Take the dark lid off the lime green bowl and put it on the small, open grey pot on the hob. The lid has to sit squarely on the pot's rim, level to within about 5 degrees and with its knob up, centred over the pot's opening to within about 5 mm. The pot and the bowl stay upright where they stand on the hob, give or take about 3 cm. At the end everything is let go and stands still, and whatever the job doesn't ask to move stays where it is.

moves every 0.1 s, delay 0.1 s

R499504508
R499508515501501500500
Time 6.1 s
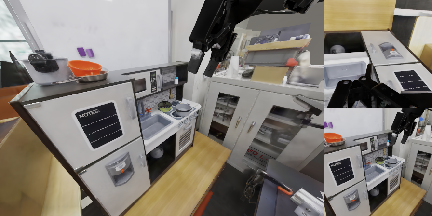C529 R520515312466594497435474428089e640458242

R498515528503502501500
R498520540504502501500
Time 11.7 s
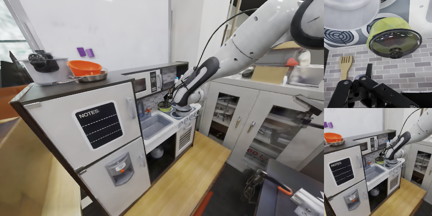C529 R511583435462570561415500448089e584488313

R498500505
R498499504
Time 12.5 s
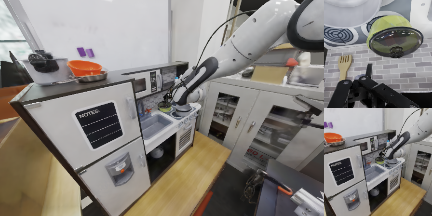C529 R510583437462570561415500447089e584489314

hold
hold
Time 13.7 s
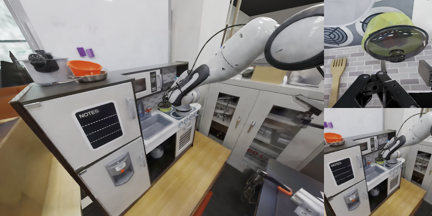C529 R504589443461570560416499446053e581498319

R493508514
R494508512
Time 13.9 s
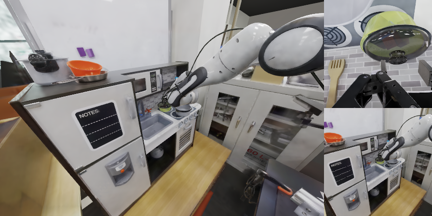C529 R503590445461570560416499446053e580501320

R495508511
R496508510
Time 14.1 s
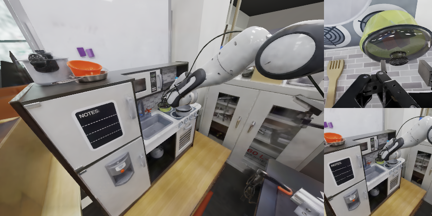C529 R503591446461570560416499446053e580502321

R497506508
R497506508
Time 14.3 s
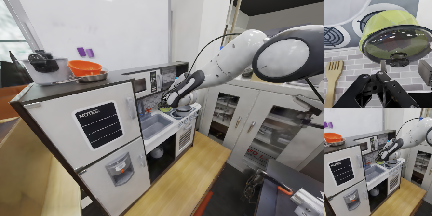C529 R502593447461570560416499446053e579505322

R497506508
R497505507
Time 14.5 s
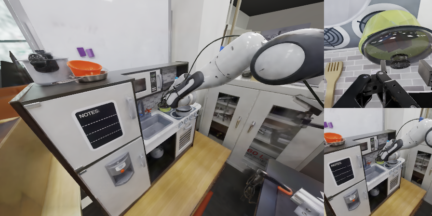C529 R501594448461570560416499446053e579506322

R498503506
R499502504
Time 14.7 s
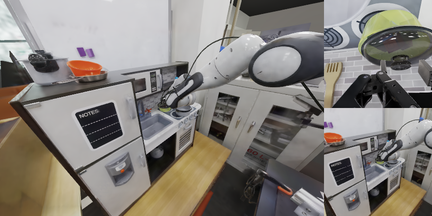C529 R501594449461570560416499446053e578507322

R500501503
R500500502
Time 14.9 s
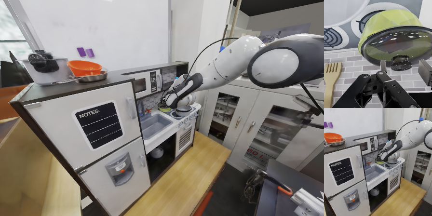C529 R501595449461570560416499446053e578508323

hold
hold
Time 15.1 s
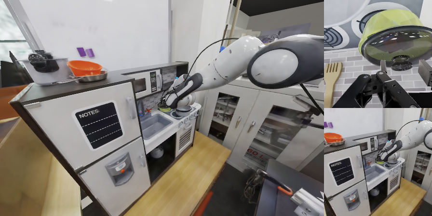C529 R501595449461570560416500446053e578508323

hold
hold
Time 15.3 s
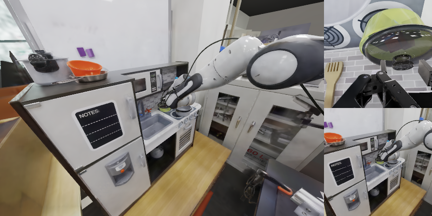C529 R501595450462570560416500446053e578508322

hold
hold
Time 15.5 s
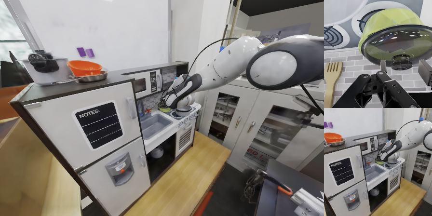C529 R501595449462570560416500446053e577508322

hold
hold
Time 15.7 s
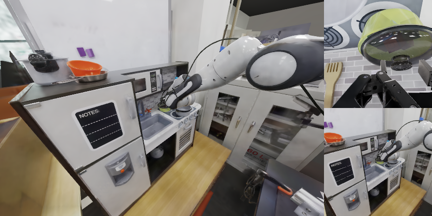C529 R501595449462570561415500447053e577508322

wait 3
R500500500500500500460
R500499500500500500460
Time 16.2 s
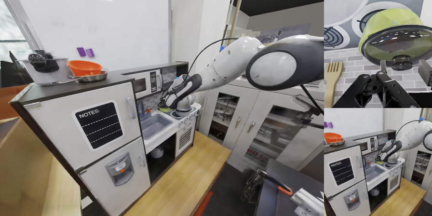C529 R501595449462570561415500447051e577508322

R500499500500500500460
R500499500500500500461
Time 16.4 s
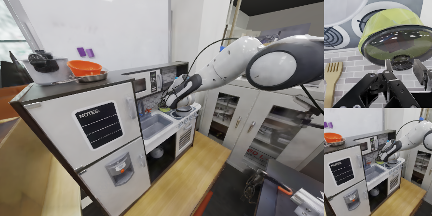C529 R501595449462570561415500447035e577508322

R500500500500500500468
R500500500500500500468
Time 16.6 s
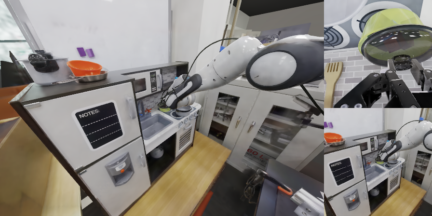C529 R501595449462570561415500447032e577508322

R501500500500500500468
hold
R502493499
R503485497
R512475490
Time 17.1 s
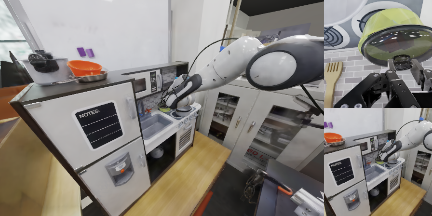C529 R501595449462570561415500447031e577508322

R521466483499501500490
R534468476498502500490
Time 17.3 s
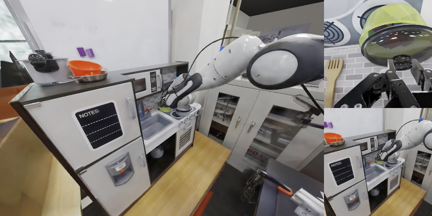C529 R501593450462569561415500447031e577508322

R545474470497504500490
R545482469496504500490
